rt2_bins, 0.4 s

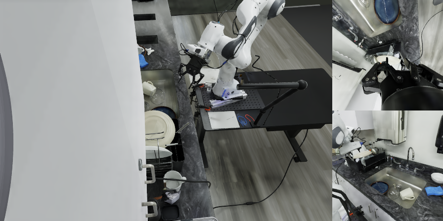R 348 284 304, 48 42 -77, -83 49 -25, 60. Camera 498 1080 1069, -4 -63 -78, -100 6 0

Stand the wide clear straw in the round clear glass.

0 122 164 126 129 116 148 79
